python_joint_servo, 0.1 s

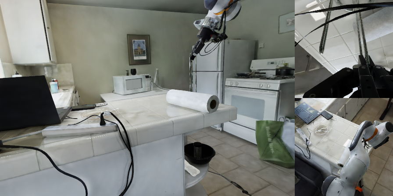R joints -13 11 -13 -91 32 114 -75, 664 -188 573, 39 32 -86, -63 78 0, 5. Camera 243 692 539, 65 -73 -19, -75 -66 -7
arm.servo_j([-0.219, 0.199, -0.228, -1.593, 0.562, 1.987, -1.314])
arm.gripper.move(0.005)

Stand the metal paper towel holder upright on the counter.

arm.servo_j([-0.216, 0.199, -0.232, -1.594, 0.562, 1.987, -1.314])
arm.gripper.move(0.044)
